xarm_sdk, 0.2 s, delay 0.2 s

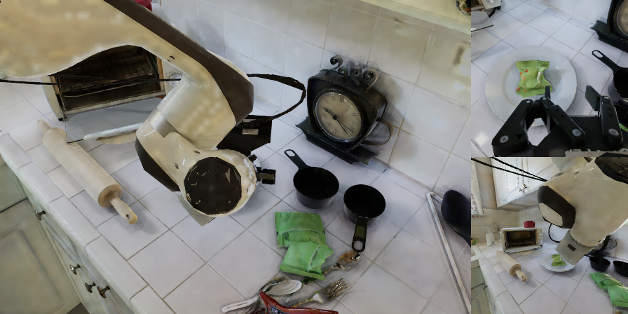R 600 -214 91, 67 37 -65, 50 -87 2, 60. Camera 124 -555 659, 59 45 -67, 60 -80 0
arm.set_servo_cartesian([599.9, -213.6, 91.1, 178.0, -49.4, 31.4])
arm.set_gripper_position(580)

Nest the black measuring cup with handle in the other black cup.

arm.set_servo_cartesian([600.7, -289.0, 95.0, 180.9, -45.5, 26.2])
arm.set_gripper_position(584)
